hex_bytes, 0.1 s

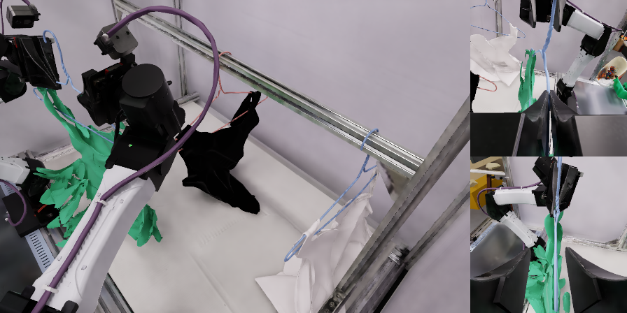R -249 303 488, -84 -12 53, 53 -1 85, 44. L -371 340 583, 76 -19 -63, -65 -21 -73, 3. Camera 820, 3 68 73, 100 -4 0

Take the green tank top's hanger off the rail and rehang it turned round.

8037FC8017F98027FC7FA800800800800800800FFF
